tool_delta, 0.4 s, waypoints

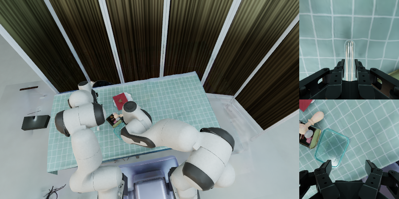R -139 1006 430, -9 99 10, 92 12 -36, 67. L -463 1173 625, 5 98 -19, 98 -1 20, 19. Camera 1216, -1 84 54, 100 1 0

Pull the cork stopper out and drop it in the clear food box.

R471432535501501470499 L457478502494501468481
